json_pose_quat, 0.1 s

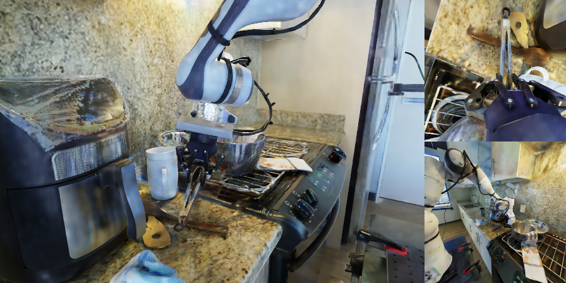R 618 2 45, 8 20 -98, 89 42 16, 38. Camera 220 542 335, 52 -82 -25, -84 -54 0
{"arm": {"position": [0.618, 0.002, 0.045], "rotation": [0.017, -0.526, -0.843, -0.107], "gripper": 0.038}}

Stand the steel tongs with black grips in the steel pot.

{"arm": {"position": [0.586, -0.004, 0.101], "rotation": [0.036, -0.530, -0.841, -0.105], "gripper": 0.000}}
